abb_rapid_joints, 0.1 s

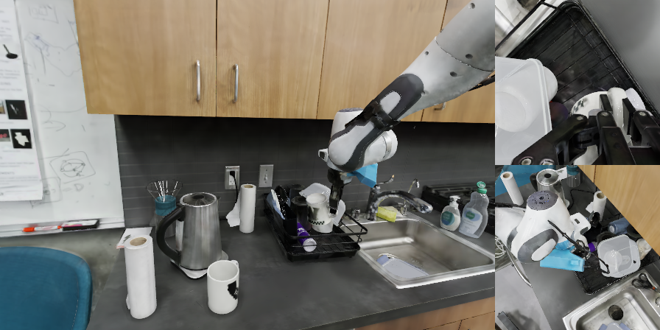R joints -12 2 -5 -137 -12 149 -35, 512 -175 210, 13 -17 -98, -45 87 -21, 15. Camera 65 506 549, 79 -55 -25, -56 -82 4
MoveAbsJ [-12.4,1.5,-4.8,-137.0,-11.9,148.6,-35.4], vmax, fine, tool0;
g_MoveTo 15.0;

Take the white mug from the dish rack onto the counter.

MoveAbsJ [-9.5,-4.0,-1.2,-142.3,-27.9,143.7,-24.9], vmax, fine, tool0;
g_MoveTo 0.0;
